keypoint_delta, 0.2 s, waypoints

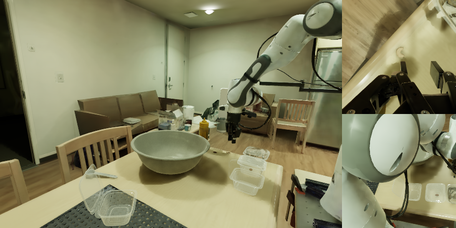R 360 370 941, 2 100 1, 16 0 -99, 39. Camera 463, 0 23 97, 100 -2 0

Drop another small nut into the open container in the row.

R499519523499500502494499493
